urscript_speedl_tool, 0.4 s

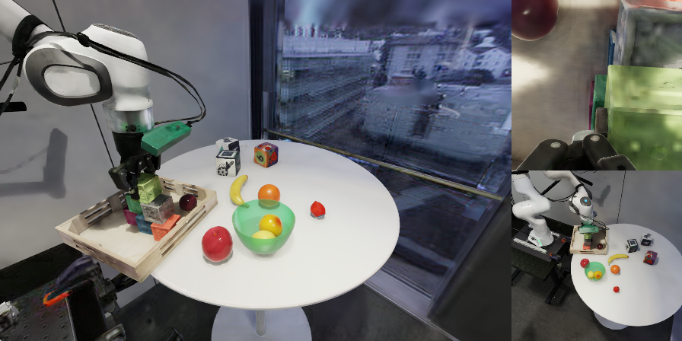R -289 305 457, -13 99 4, -26 1 -97, 53. Camera 429, 0 48 88, 100 1 0

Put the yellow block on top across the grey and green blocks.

speedl(in_tool([0.000, -0.001, 0.000, 0.00, 0.00, 0.00]), a=5)
rq_move(0)
